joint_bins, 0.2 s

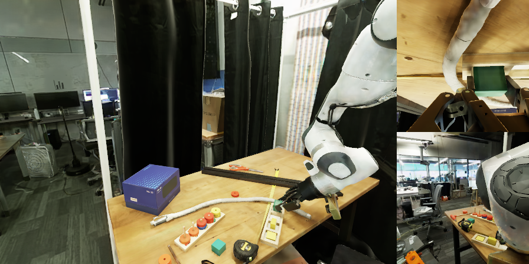R joints -25 7 -12 -153 106 142 -153, 403 -200 35, 68 20 -71, -28 96 0, 37. Camera 137 472 527, 70 -66 -27, -70 -72 -5

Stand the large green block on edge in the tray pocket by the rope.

128 127 129 128 128 129 128 157
